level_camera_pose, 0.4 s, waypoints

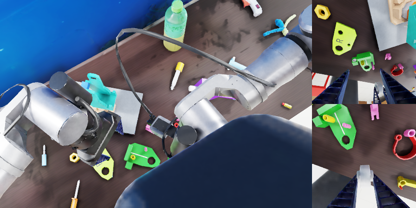R 74 814 98, -12 99 -6, 58 12 80, 32. L -110 776 126, 23 97 -2, 47 -9 88, 68. Camera 878, 0 96 29, 100 0 0
R519704274488599494558512580032 L472694282523597498547491588068

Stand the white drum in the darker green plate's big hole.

R513698280452586482562547563000 L485677289533594505511491599063
